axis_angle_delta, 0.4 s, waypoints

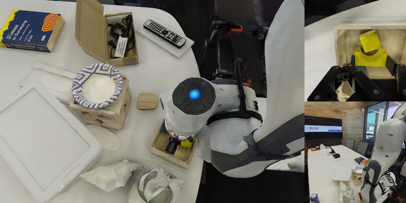R 324 246 36, -2 -9 -100, 38 92 -9, 61. Camera 385 441 679, 4 -44 -90, -100 -7 -1

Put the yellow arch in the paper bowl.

position: 0.2 0.2 2.7; rotation: -0.78 -0.62 0.09 0.6; gripper: 2.2
